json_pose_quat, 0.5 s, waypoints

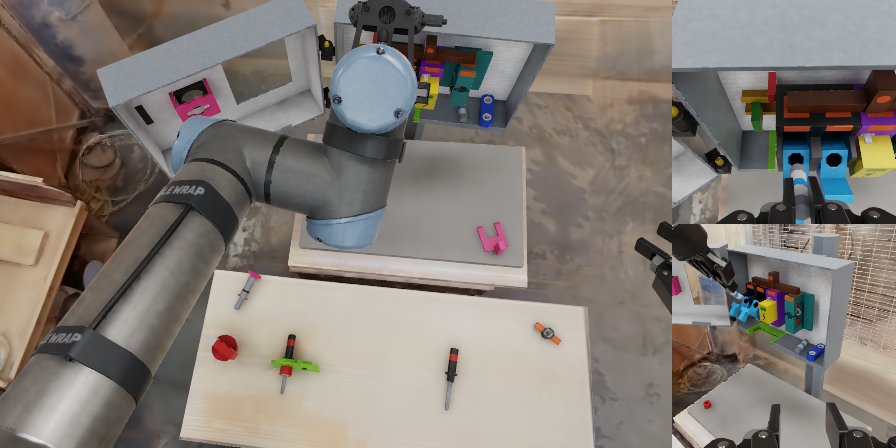R 448 -280 1215, 74 53 -41, 58 -82 0, 34. L 686 53 1178, 59 -6 -80, -10 -99 0, 13. Camera 247 80 1769, 35 5 -94, 5 -100 -3
{"right": {"position": [0.448, -0.280, 1.215], "rotation": [0.164, -0.801, -0.254, -0.516], "gripper": 0.034}, "left": {"position": [0.686, 0.053, 1.178], "rotation": [0.017, 0.948, -0.048, 0.314], "gripper": 0.013}}

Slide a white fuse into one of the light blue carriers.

{"left": {"position": [0.692, 0.052, 1.173], "rotation": [0.017, 0.948, -0.048, 0.315], "gripper": 0.000}}
